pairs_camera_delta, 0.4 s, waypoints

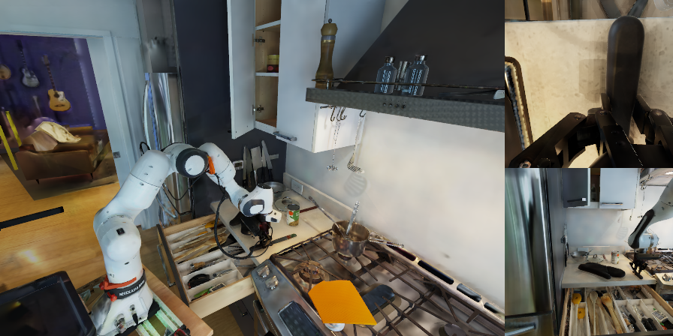R 56 404 1266, 0 93 37, -45 -33 83, 27. Camera 867, 0 -93 -38

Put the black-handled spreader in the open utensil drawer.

position x=-10 y=-46 z=-19 rotation rx=+0.0 ry=+0.3 rz=+0.1 grip=-27
